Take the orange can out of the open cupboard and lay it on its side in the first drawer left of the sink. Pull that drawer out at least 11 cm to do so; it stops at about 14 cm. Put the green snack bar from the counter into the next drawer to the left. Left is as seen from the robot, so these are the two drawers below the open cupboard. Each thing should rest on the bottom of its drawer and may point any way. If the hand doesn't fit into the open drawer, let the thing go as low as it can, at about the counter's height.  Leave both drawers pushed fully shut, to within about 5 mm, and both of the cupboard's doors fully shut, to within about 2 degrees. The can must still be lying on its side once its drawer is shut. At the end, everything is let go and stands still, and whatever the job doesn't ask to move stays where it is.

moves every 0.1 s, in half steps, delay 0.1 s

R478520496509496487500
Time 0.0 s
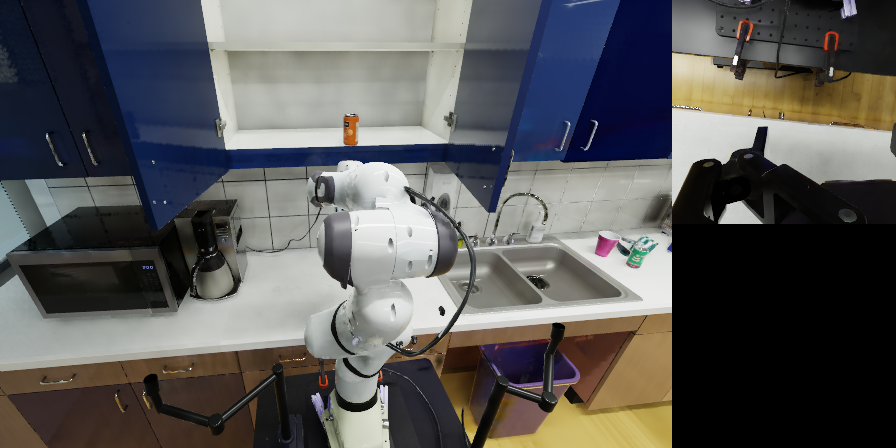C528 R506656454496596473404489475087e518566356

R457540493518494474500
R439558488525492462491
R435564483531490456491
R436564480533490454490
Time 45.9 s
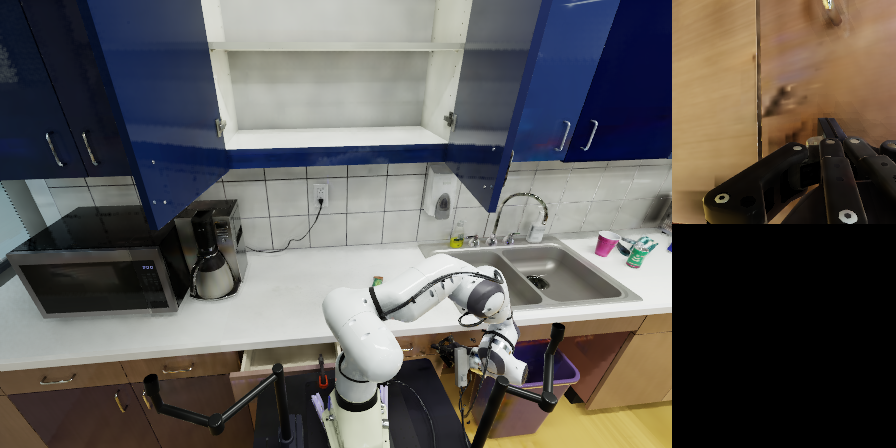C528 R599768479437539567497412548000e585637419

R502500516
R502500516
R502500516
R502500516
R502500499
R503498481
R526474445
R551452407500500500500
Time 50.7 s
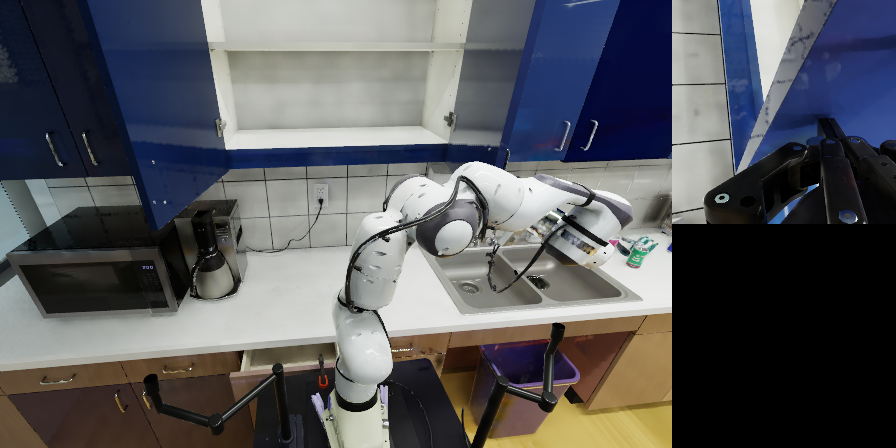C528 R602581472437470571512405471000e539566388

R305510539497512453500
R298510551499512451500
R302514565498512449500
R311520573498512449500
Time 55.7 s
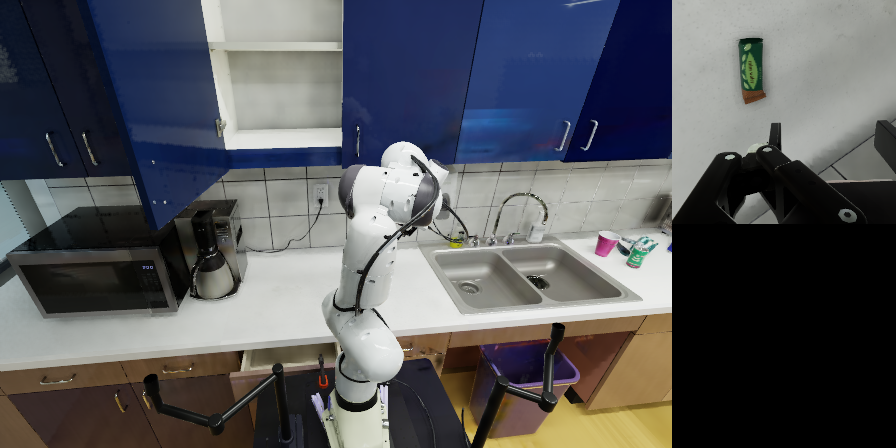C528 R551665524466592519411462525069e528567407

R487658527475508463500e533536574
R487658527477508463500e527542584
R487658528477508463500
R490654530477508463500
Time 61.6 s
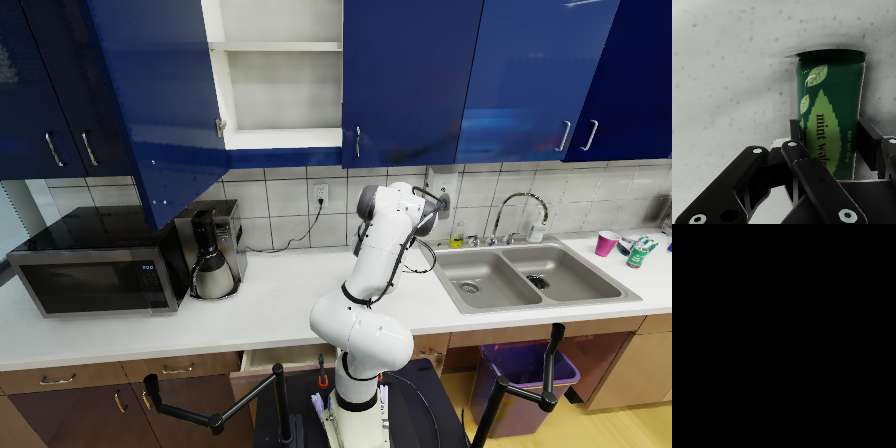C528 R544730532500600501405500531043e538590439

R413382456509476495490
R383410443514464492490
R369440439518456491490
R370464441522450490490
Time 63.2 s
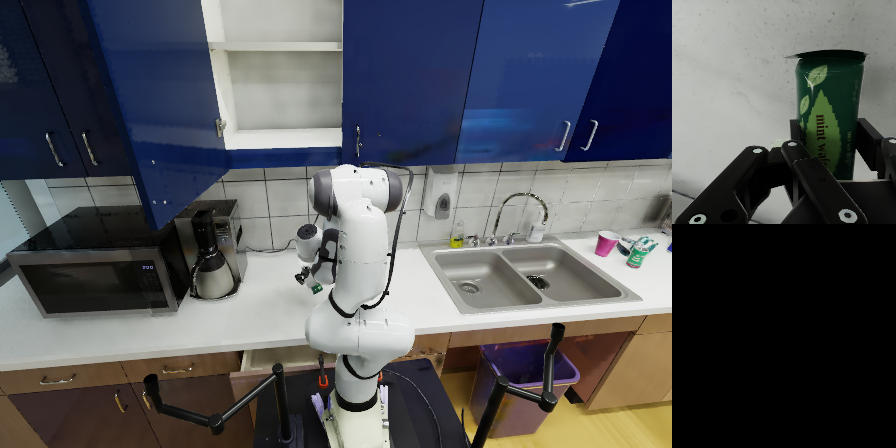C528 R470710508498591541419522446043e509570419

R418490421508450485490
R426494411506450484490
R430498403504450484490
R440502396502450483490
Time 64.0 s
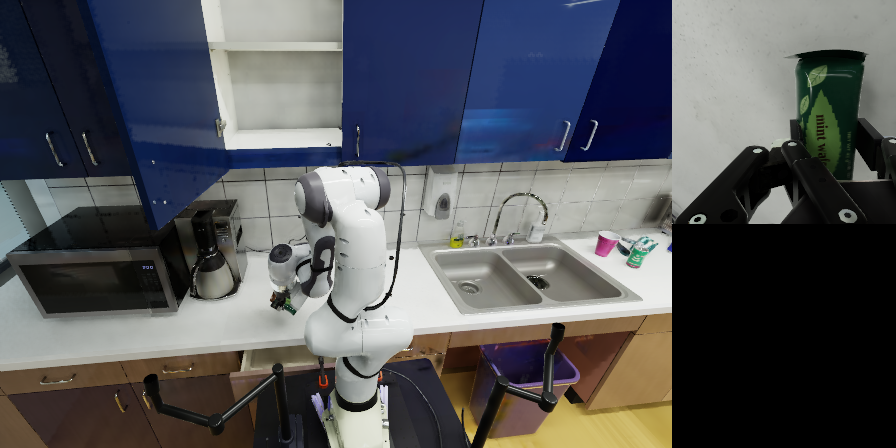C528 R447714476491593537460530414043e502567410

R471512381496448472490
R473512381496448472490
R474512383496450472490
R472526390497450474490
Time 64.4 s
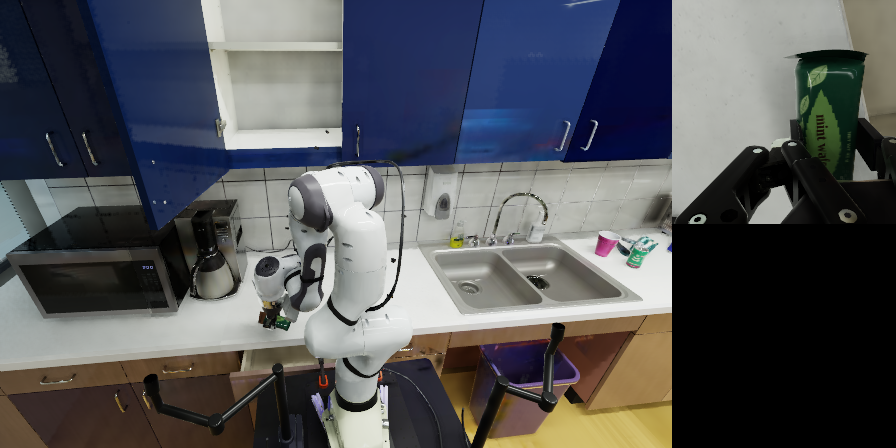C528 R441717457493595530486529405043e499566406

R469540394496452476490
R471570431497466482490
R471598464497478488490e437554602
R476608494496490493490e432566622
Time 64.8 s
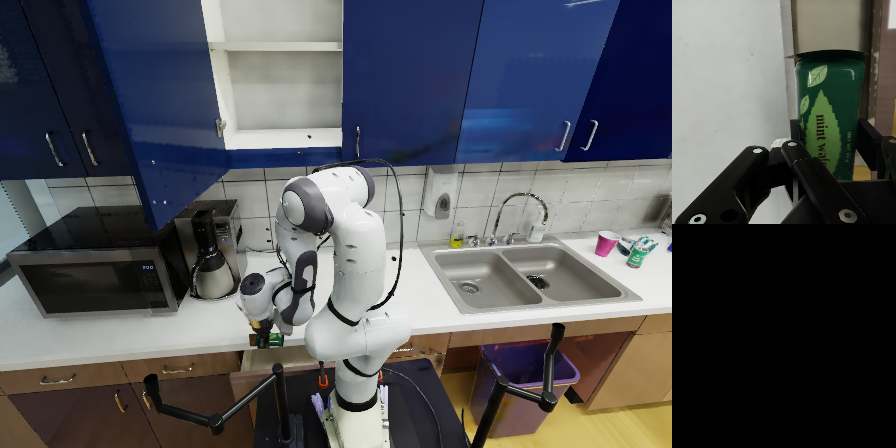C528 R438724442496596529508530405043e494567407

R478612510495496497490
R480596516
R481578515
R481550515
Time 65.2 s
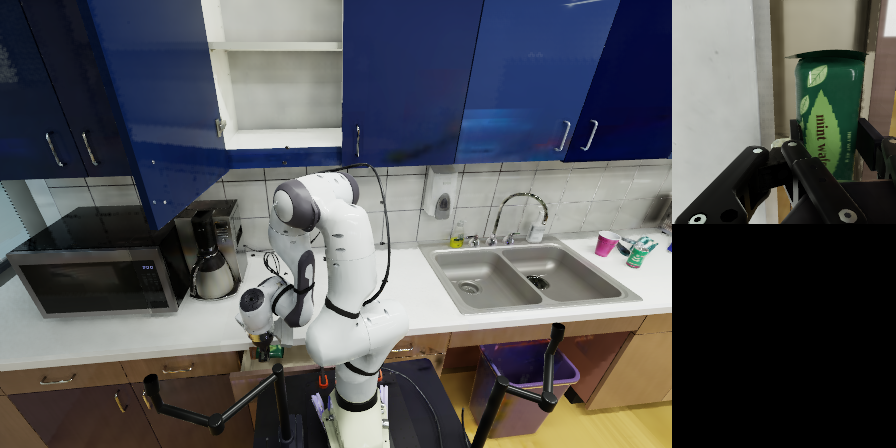C528 R437737442497596527511527404043e488574419

R481530514
R483514513
R487508512
R489504511
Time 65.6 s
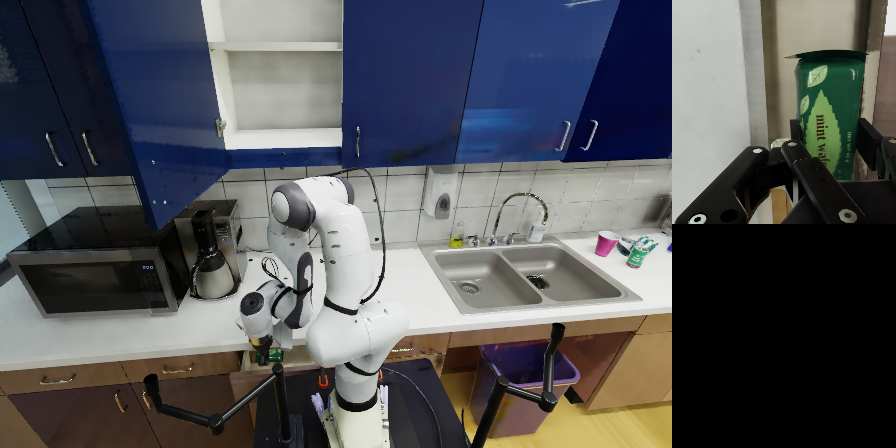C528 R436740442497596526510526404043e486577424

R491506511
R492506510
R495506505
R499504502
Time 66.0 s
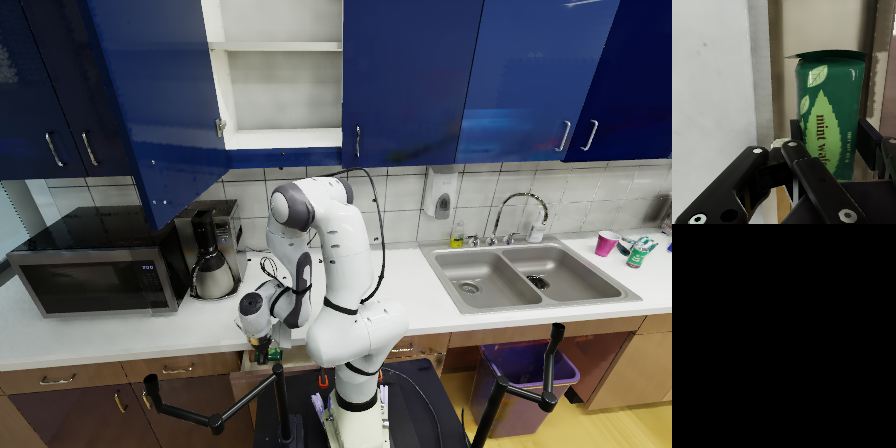C528 R435740443497596527510528404042e485578424

hold
hold
hold
hold
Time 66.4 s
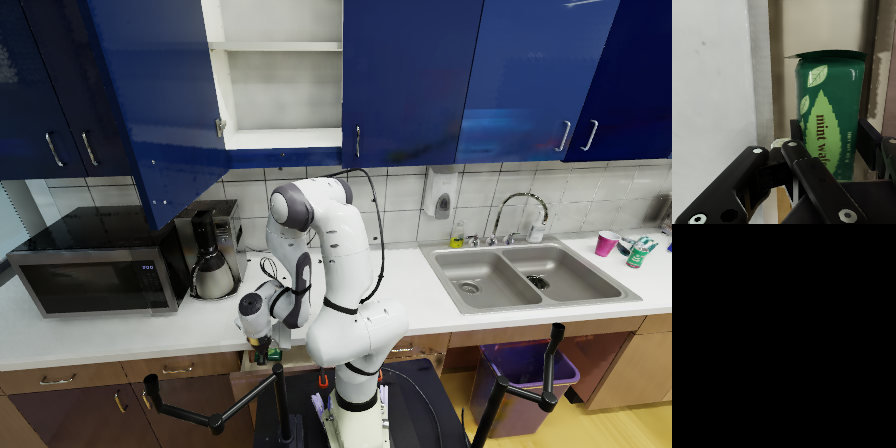C528 R435740444497596527510527404042e485578425

hold
R500498500500500500514
R500498500500500500513
R500498500500500500513
R500498500500500500507
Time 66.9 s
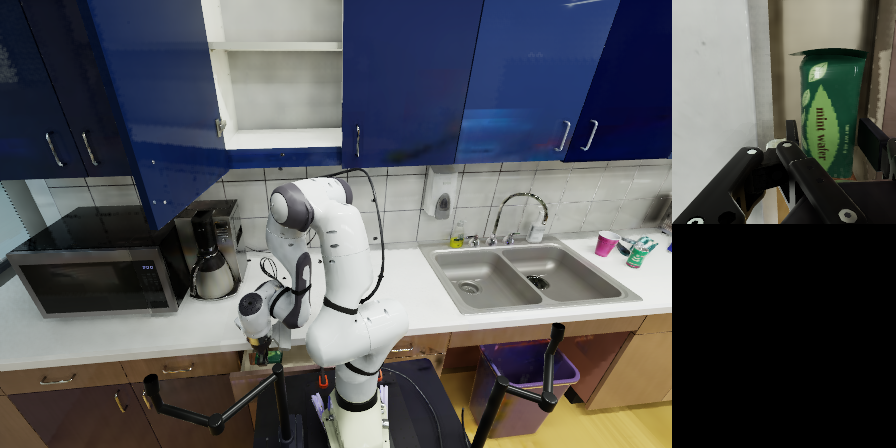C528 R435740444497596527510527404056e485578425

hold
hold
hold
hold
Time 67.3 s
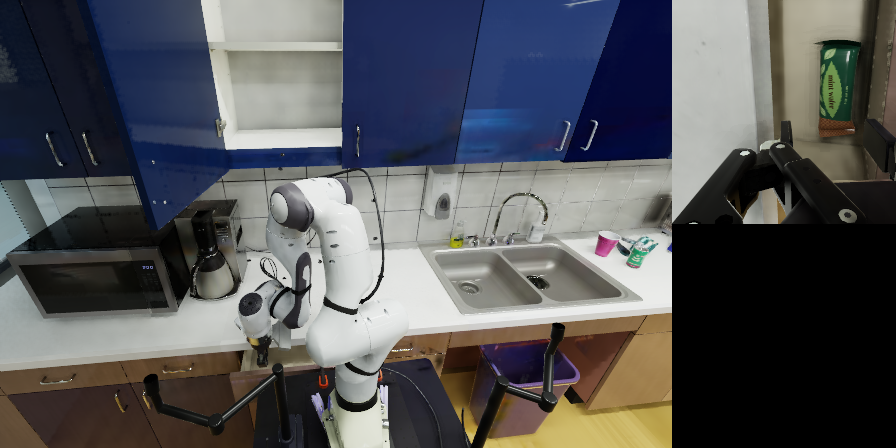C528 R435740444497596527510527404055e484578424

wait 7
R486476479514506492500
R470454460527512486500
R452454432540516481484
R445458412547514477484
R444474403549516476473
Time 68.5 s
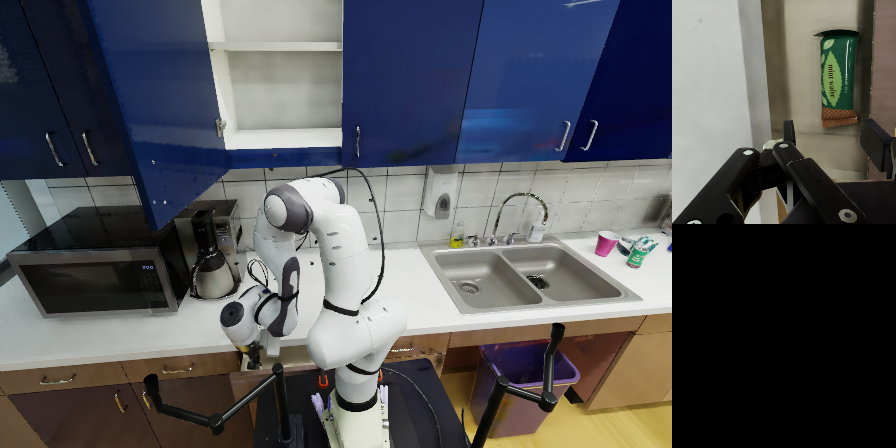C528 R428736437507591541507541409042e478577416

R443488406548520478483
R442514418546522479472
R444540426542524478479
R459574441539526477485
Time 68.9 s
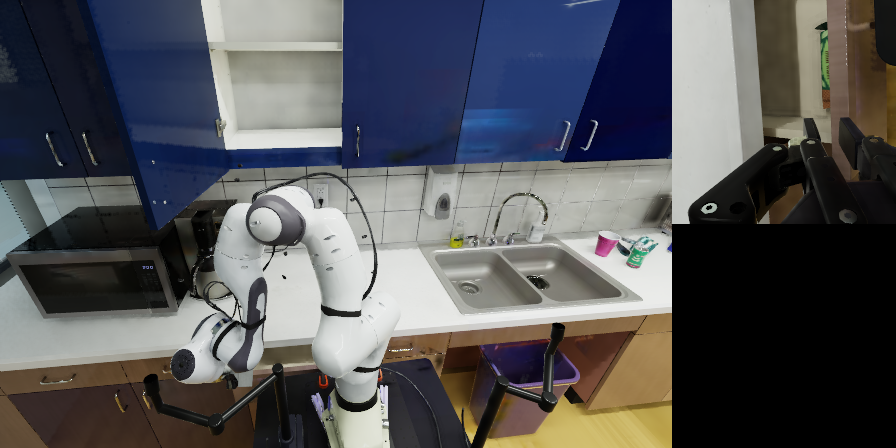C528 R420731424518575564505564423012e465581406

R470600452539528475495
R488626470540530472493
R499644482542530472500
R505656495543528474494
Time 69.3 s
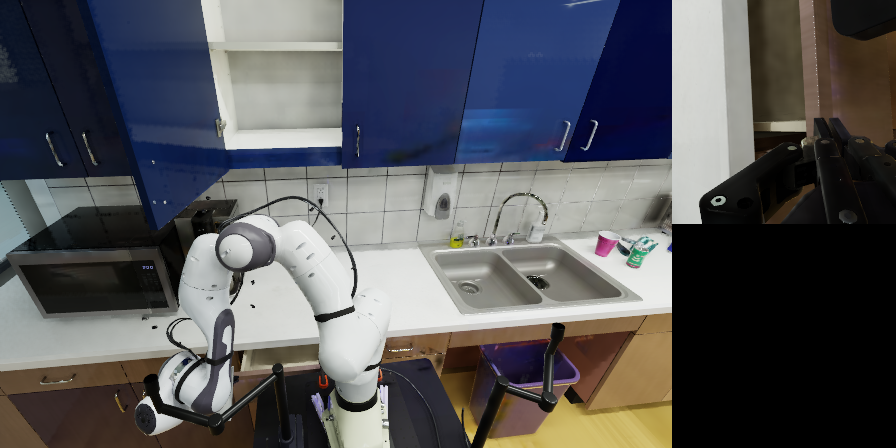C528 R416741418533558575505578438003e447600402

R507660504541526476500
R506644521530522481500
R504626536519516486500
R503590547510514491500
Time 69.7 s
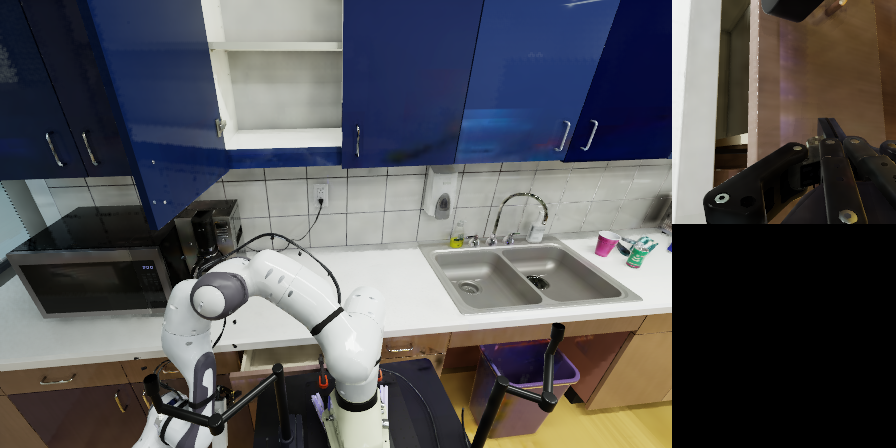C528 R416760420543542580508587451000e434623397

R500558552505510495500
R498536552503506495500
R498526552
R497522563
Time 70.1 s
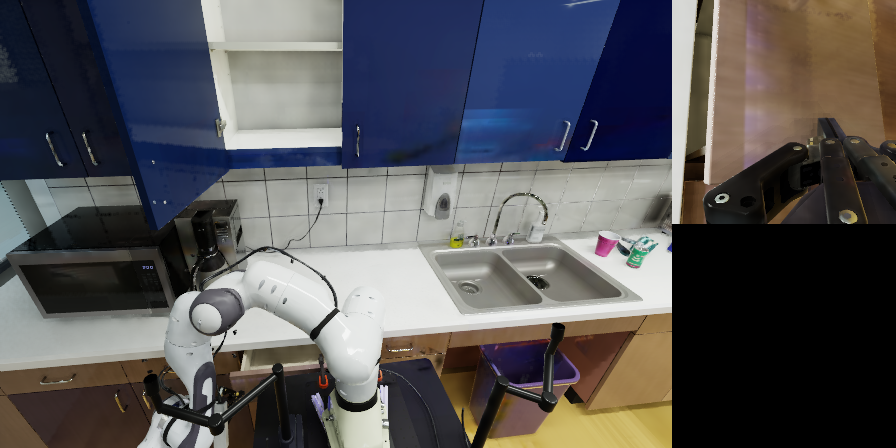C528 R415765426547539579505588453000e433632398

R497524580
R493524602
R491524619
R491524631496498495500
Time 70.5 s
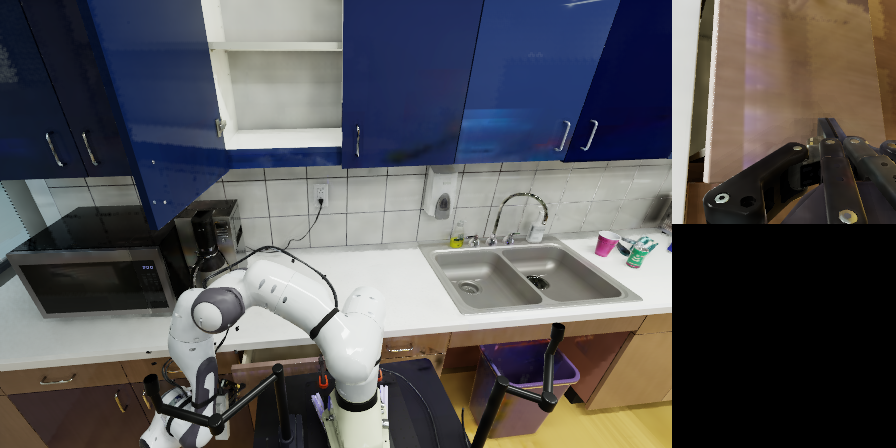C528 R414765436547538579506589454000e433633402

R490524638495498497500e511516547
R492524621495498497500e509516539
R495522601495496495500
R497518573496496495500
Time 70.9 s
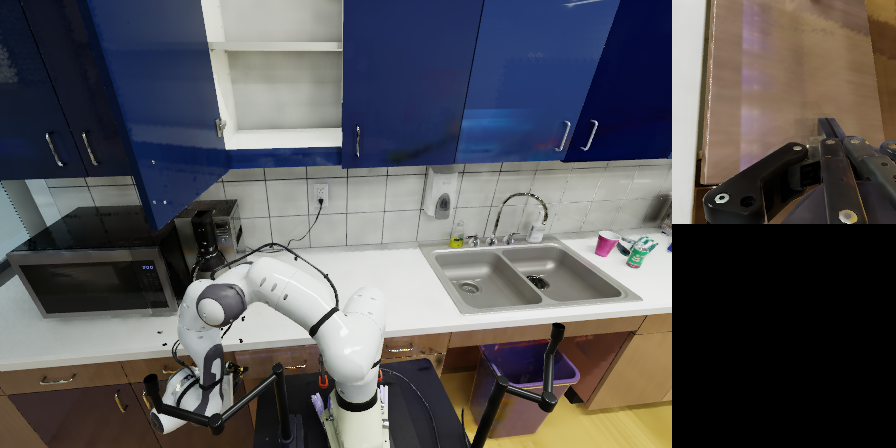C528 R412766454547539579505589454000e434633407

R498518554496496495500
R501520533496496495500
R502520522496496495500
R503520518496496495500
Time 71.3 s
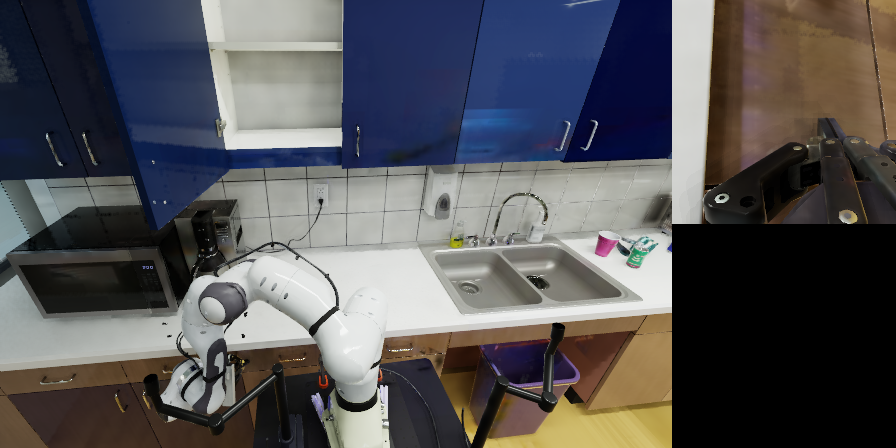C528 R412766458547539579505589454000e435633408

R503520518496496495500
R503520518496496495500
R503520518496498495500
R503520518
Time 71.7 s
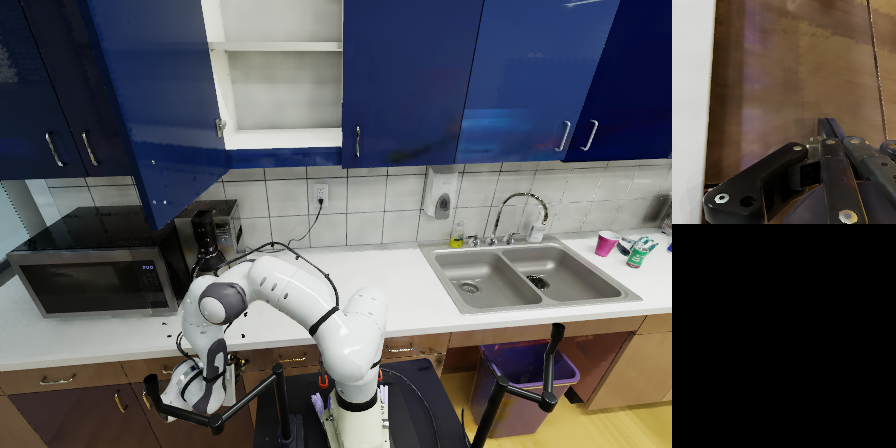C528 R412766458547539579506588453000e435633408

R503518518
R503516518
R503516518
R503514518
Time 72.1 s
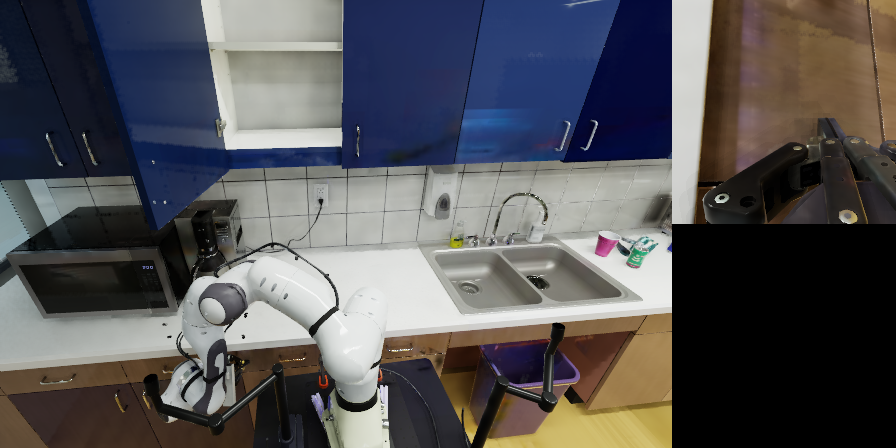C528 R412766458547539579507588453000e435633408

R503514518
R503514518
R503514518
R503514518
R503514518
R503514518
R503514518
R501508498
R500502479
R506474432
R511448383
R518390383501506502500
R525338402503512503500
R526300443505518505500
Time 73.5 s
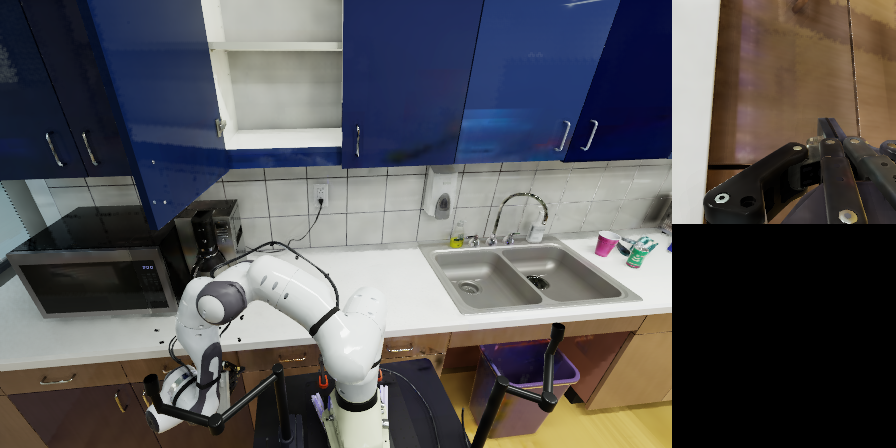C528 R410759445547539579507587452000e436626405

R528284474505522505500
R526286505509524504500
R525294524512524499500
R519308545515522496500
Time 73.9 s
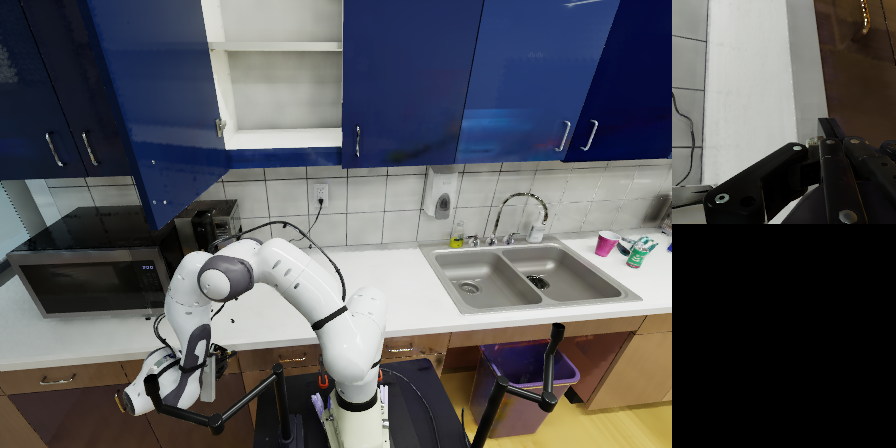C528 R407728446554536576499590457000e441609403

R511322555518522491500
R502330562520524490500
R495334564520524490500
R482336557522524490500e505484482
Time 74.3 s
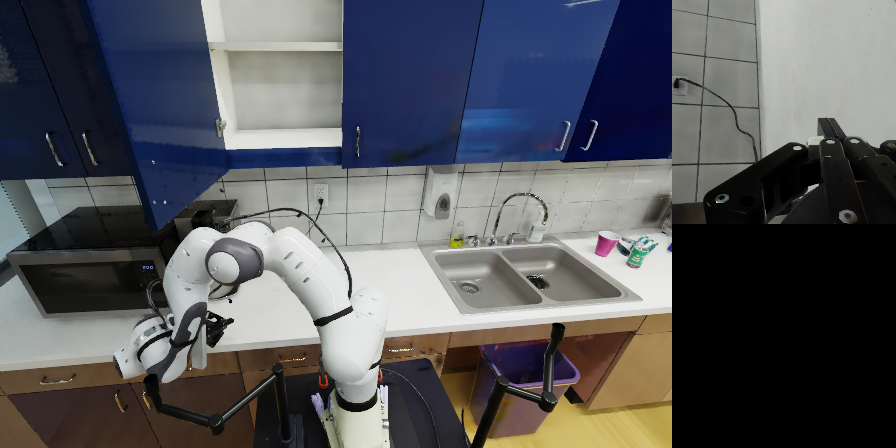C528 R406701458561526575498595469000e446599403

R474334549522524490500e499494480
R461330533523520487500
R451328520523518487500
R441326504523512485500
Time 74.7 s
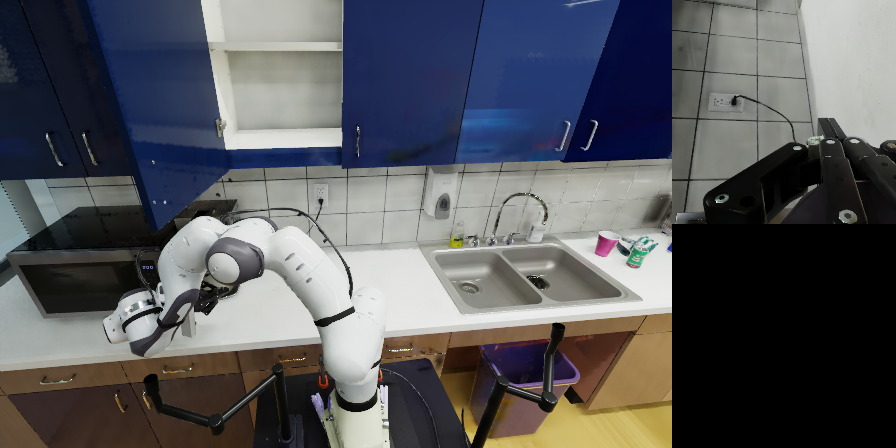C528 R401675468570514570499598482000e447597401

R436326493524510483500
R429332476524508483500
R424340465524508481500
R419346456522508482500
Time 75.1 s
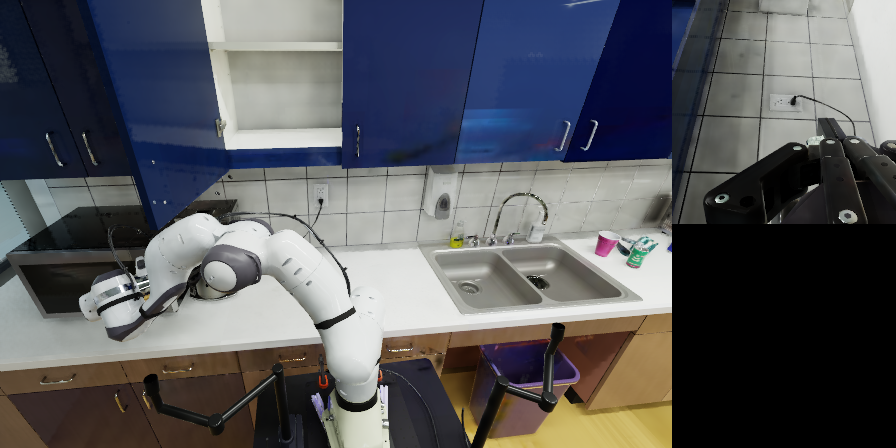C528 R392646468572499570506600495000e445599396

R416350453522506482500
R423350447522506482500
R433348444522508483500
R460346436522508483500
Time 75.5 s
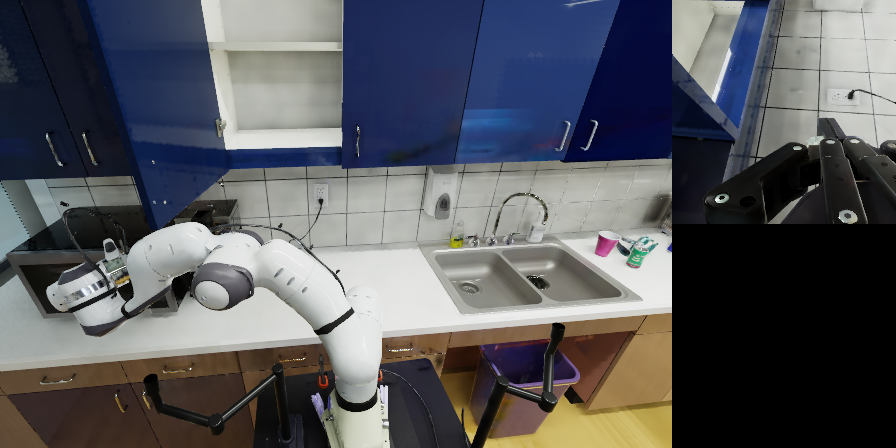C528 R380620463570484569515599508000e441604391

R481344431523508485500
R500350432521506486500
R511354435519504486500
R524378446513504488500
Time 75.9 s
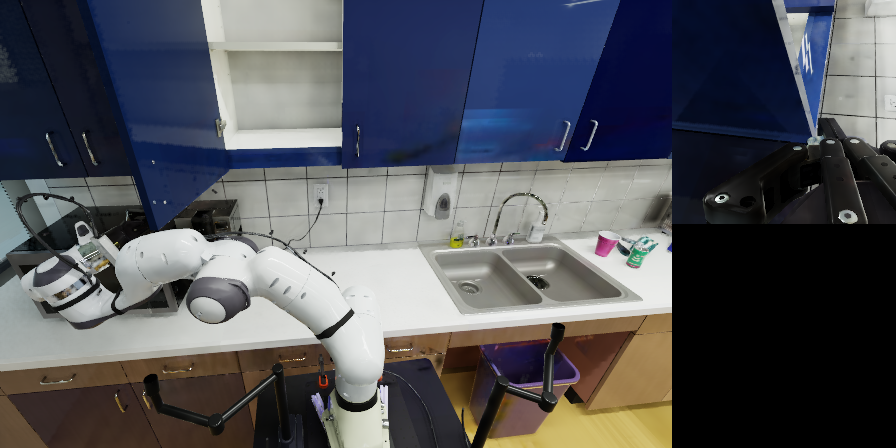C528 R377596454570470565522595520000e440604386

R535400455509502489500
R547438468504500491500
R556466476500500492500
R563486481498498494500
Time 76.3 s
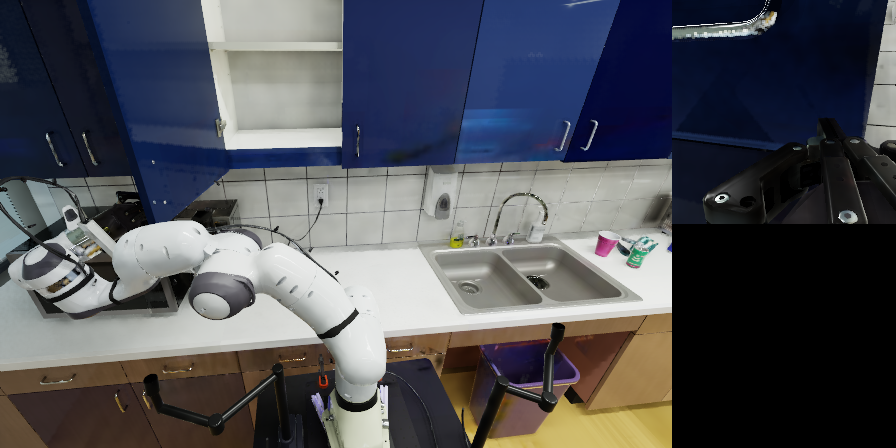C528 R382583449570467563524594523000e444597383

R568498483
R574508484498494499500
R580512482496492501500
R599510483493490506500
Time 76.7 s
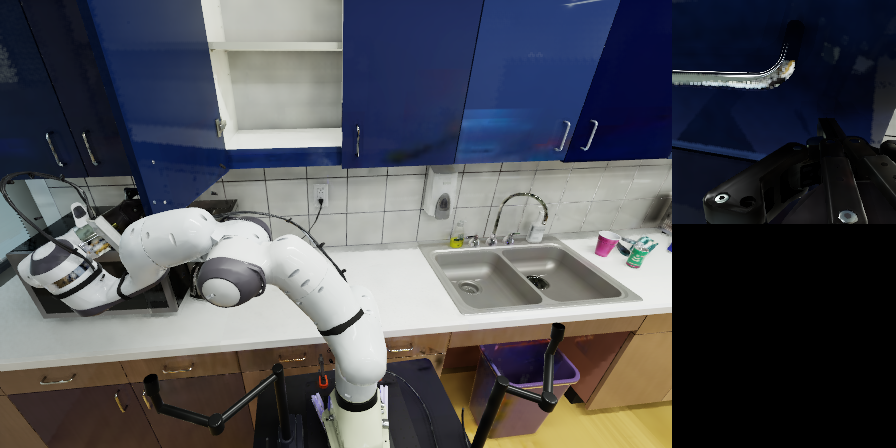C528 R389581449570466563525594523000e451589383

R616510483490488509500
R656508494487484512500
R688506506483480515500
R709506528481476515500
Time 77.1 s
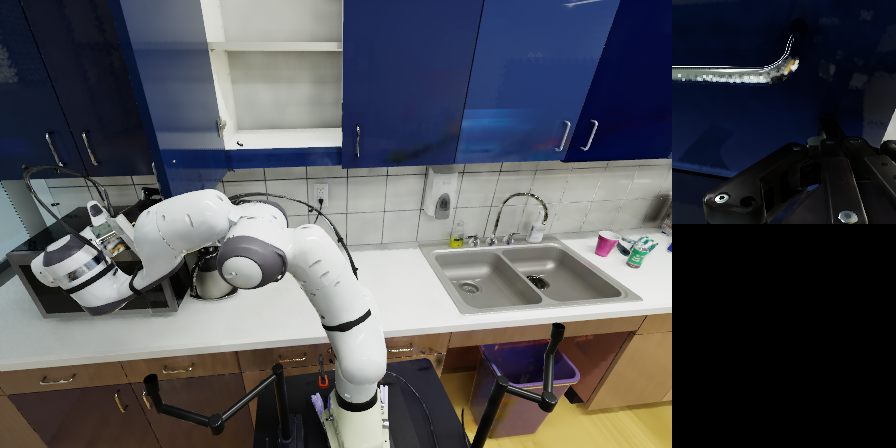C528 R403581448569473567519596519000e466577383

R720506545480474518500
R722508567480474518500
R718514583480474518500
R704520599480474518500
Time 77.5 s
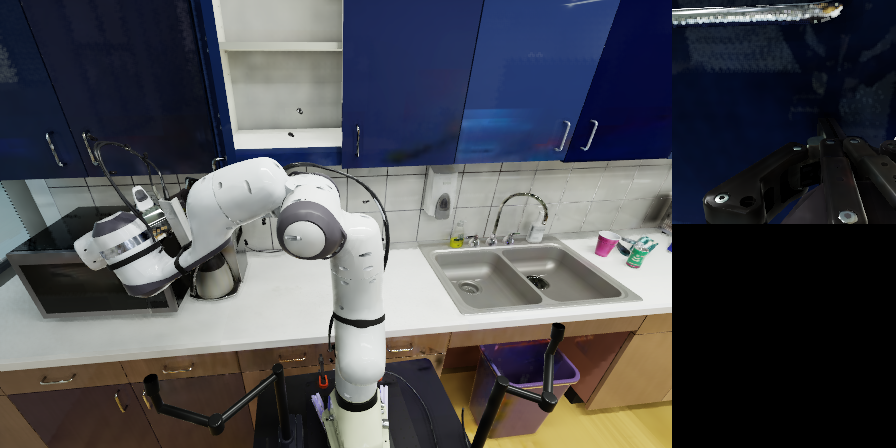C528 R429578457565485575510599511000e495564384

R690526611478476518500
R669524625478476518500
R651522635477474515500
R629520645477474513500
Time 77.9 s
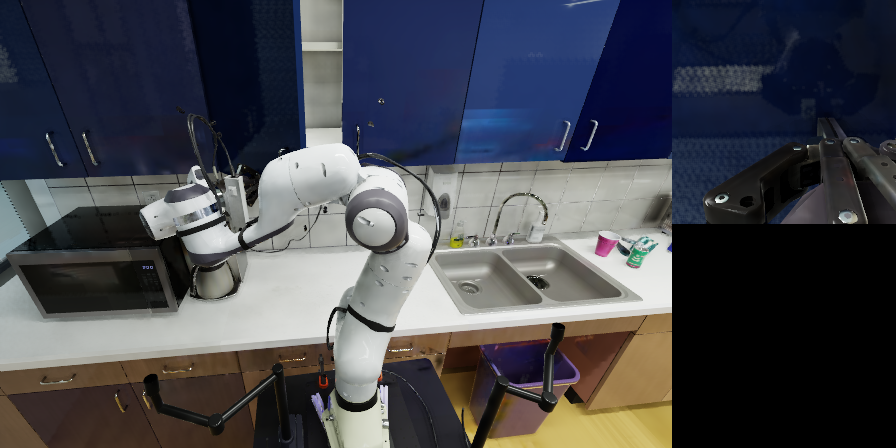C528 R453579477558499582499600501000e523563385

R612520650476476511500
R588518654478478510500
R566516656477478508500
R540514636483484505500
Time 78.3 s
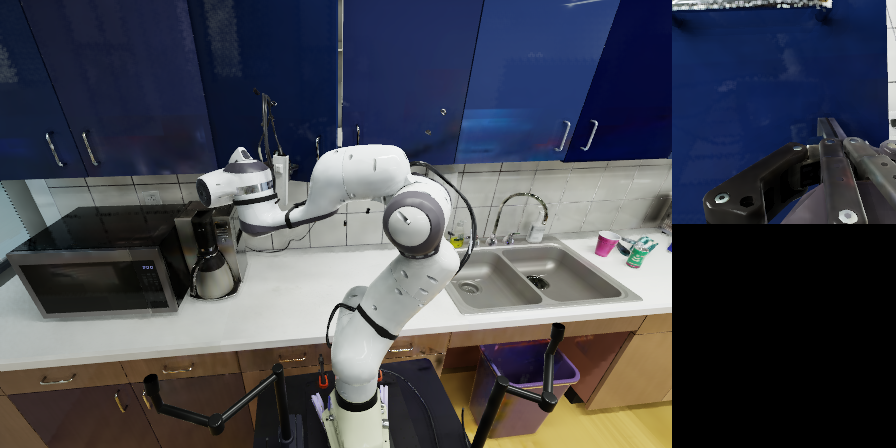C528 R469580502549512587493599490000e539566386

R520508619488490503500
R501502593494494500500
R486500577
R479500560
